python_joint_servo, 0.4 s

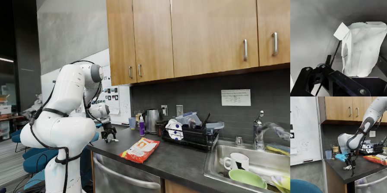R joints 37 23 1 -119 -20 131 135, 460 302 137, 3 -27 -96, 99 12 0, 89. Camera -175 -526 524, 82 57 -2, 57 -82 -6
arm.servo_j([0.645, 0.395, 0.015, -2.073, -0.341, 2.294, 2.353])
arm.gripper.move(0.089)

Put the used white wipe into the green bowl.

arm.servo_j([0.639, 0.400, 0.018, -2.065, -0.337, 2.293, 2.346])
